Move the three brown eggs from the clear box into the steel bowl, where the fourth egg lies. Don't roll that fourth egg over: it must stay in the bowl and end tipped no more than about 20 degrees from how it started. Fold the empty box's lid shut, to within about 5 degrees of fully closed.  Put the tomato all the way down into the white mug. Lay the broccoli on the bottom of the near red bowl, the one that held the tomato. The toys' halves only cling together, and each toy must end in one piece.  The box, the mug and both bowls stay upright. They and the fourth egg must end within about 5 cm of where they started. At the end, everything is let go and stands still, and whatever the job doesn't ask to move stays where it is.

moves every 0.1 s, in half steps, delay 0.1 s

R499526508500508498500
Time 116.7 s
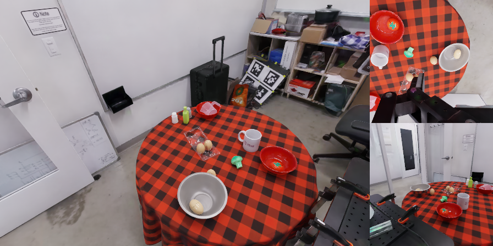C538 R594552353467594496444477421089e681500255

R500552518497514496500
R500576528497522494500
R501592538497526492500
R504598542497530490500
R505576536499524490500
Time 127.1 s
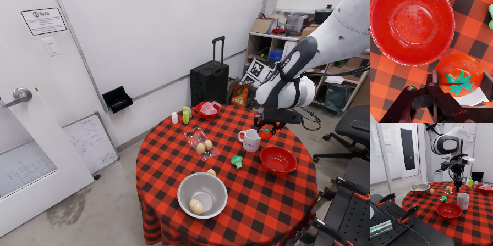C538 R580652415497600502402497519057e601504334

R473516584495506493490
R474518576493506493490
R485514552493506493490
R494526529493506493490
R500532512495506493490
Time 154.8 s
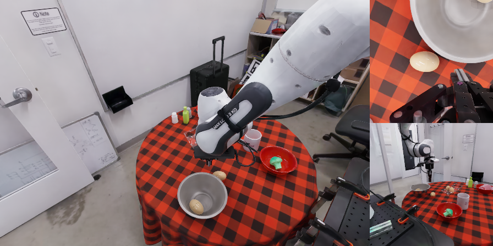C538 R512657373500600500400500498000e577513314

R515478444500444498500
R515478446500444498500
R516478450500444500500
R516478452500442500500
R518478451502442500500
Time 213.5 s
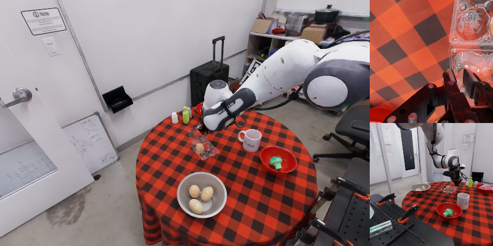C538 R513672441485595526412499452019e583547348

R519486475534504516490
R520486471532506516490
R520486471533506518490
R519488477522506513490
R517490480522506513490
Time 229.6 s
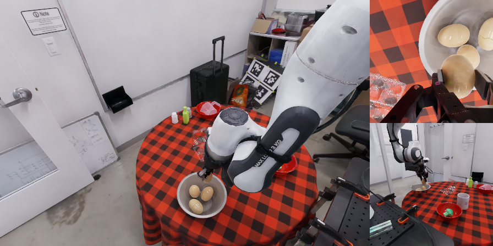C538 R508656358482597518429500429045e581507311

R509496418500482498490
R508496436500486498490
R506522455502490500490
R505548473502492500490
R504554485
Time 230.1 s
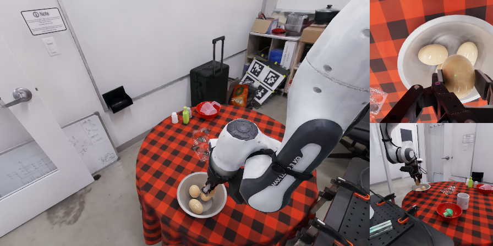C538 R510658345481597515436499423045e580507307

R500572498
R493580507
R487566512
R482564515
R478560517
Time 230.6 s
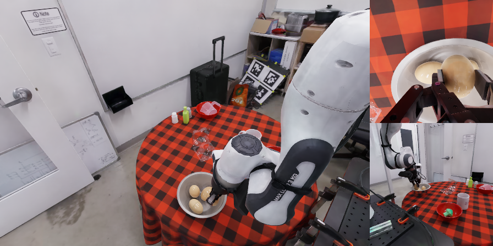C538 R512668342481597515437500422045e575512308

R478556517
R478548517
R478544517
R478540515
R480538515
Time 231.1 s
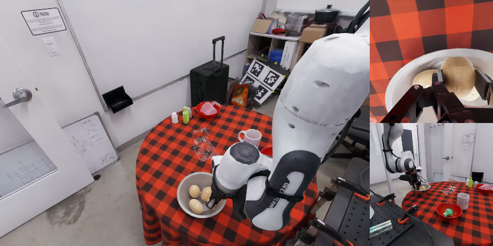C538 R512675343481597515438500422045e572518309

R480536515
R482536515
R482536515
R482532515
R482526515
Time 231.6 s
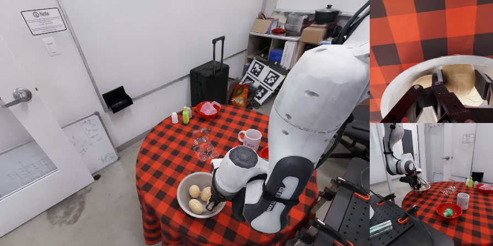C538 R512678343481597515438500422045e570521309

R482522515
R484518514
R483516512
R487514512
R491512507
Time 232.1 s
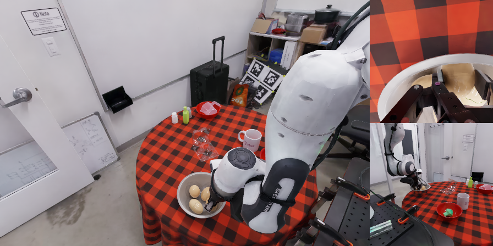C538 R510680344481597516438500422045e569523310

R494506503
hold
hold
hold
hold
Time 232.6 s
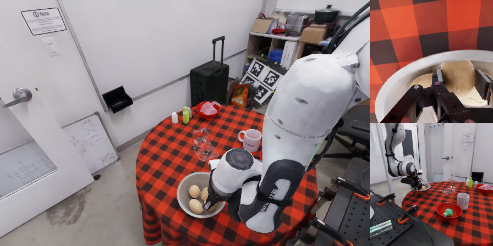C538 R509681345480597516437500423045e568524310

hold
hold
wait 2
R504500499
R504500499500500498514
R504500499500500498512
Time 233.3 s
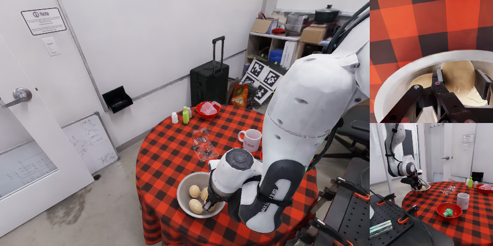C538 R509681345480597516437500423045e568524310

R504500499500500498512
R504500501500500498506
hold
R500496502
R498496502
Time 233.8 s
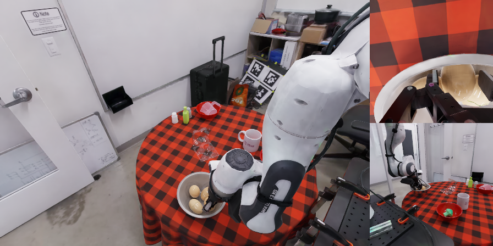C538 R510682344481597516437500422057e568524310

R498496502
R498494502
R498494502
R498496502
R500470502
R500446502
R502404500
R508370497
R515364524504506503494
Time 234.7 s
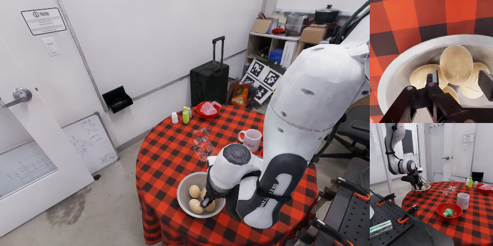C538 R507673346481597516436500423057e572519309

R523368551509512505494
R530406573511518507486
R531442581511520507492
R527470579511522507493
R519488554507516505500
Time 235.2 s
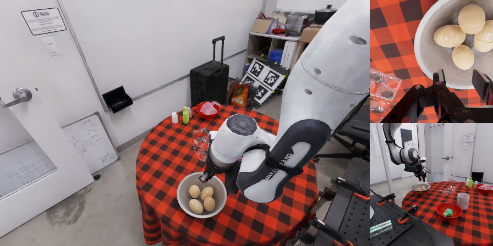C538 R509654361479595525429503430043e579507307

R509490555509516509492
R500488564510518511492
R497484581514520512495
R493490566511514511500
R491494570514514512493
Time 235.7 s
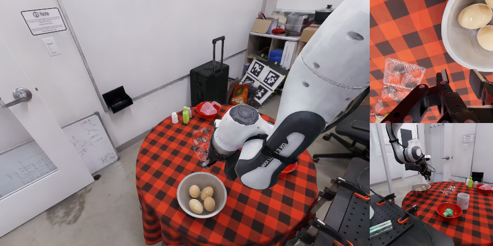C538 R512650373480593531422504438035e579507307

R490496576514516512492
R490494590516518514493
R489498572514514512500
R490496576514514512492
R488496580516516512492
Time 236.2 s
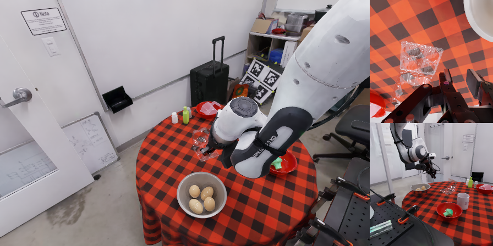C538 R512647386479590539416503446026e578510308

R490492594518518512494
R490496574515514510500
R488498576515514510492
R487498582516516512492
R486496595518518514495
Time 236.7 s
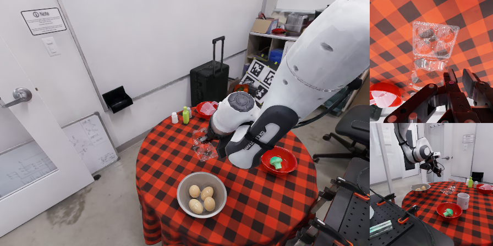C538 R513644400480586546410503456011e575513309

R486500577515512510500
R482508581515508510494
R477512588517506510494
R475514602520506512500
R481516583517504510500
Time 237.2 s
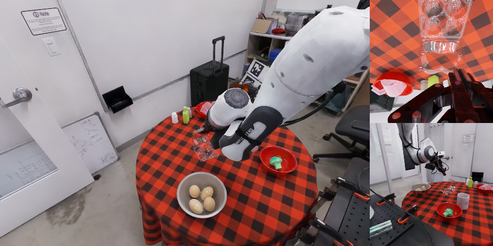C538 R511643414480582554407502463005e572519312

R479524582515502508495
R476528576515500508495
R474526574515498510500
R475526570515498510500
R478526559513498508500
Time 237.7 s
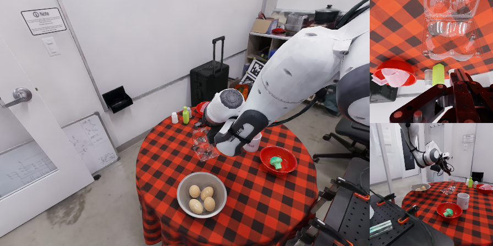C538 R509644426479578559407502464000e569527317

R479532543509498507500
R480532531507498507500
R483532524505498507500
R485532520505498507500
R486532518505500507500
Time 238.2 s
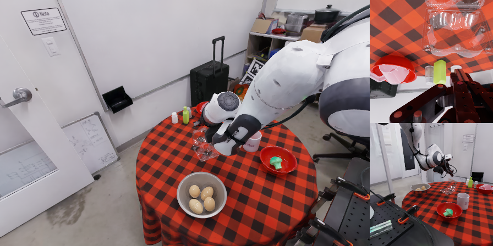C538 R507648431479576561407503464000e568533320

R488532518505500507500
R488532518503498508500
R490526515503498508500
R492520513503498508500
R491516511503498508500
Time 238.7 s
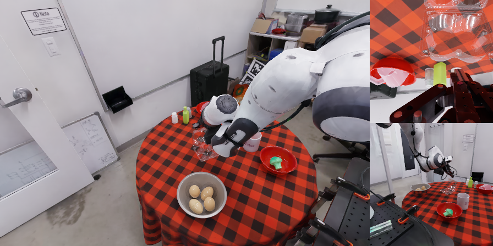C538 R507651433479576561407503464000e567536321

R491514509503498506500
R491514507503498506500
R493514507503498506500
R495512507503498506500
R497510506
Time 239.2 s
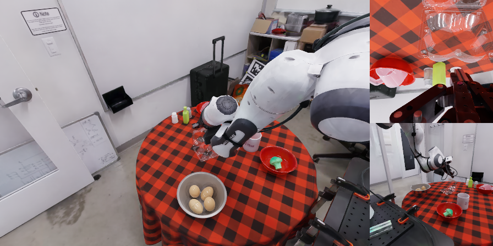C538 R506652433477575562407501464000e567538322

R499504504
hold
R498496498
R498494498
R499496496
